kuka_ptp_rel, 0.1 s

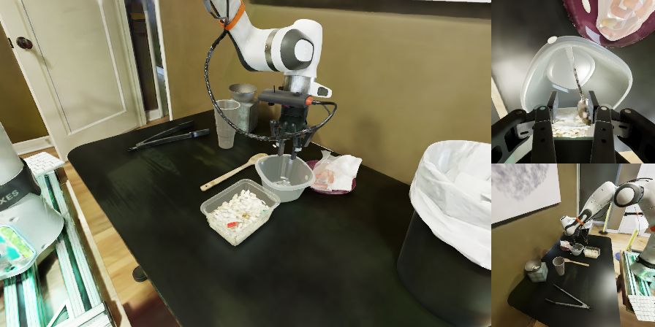R joints -6 42 0 -94 -14 124 -7, 625 -108 122, -22 -17 -96, 17 -98 14, 42. Camera 106 -499 496, 56 62 -55, 76 -64 6

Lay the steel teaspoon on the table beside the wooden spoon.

PTP_REL {A1 -0.41, A2 0.21, A3 0.11, A4 0.18, A5 -0.08, A6 -0.17, A7 -1.59}
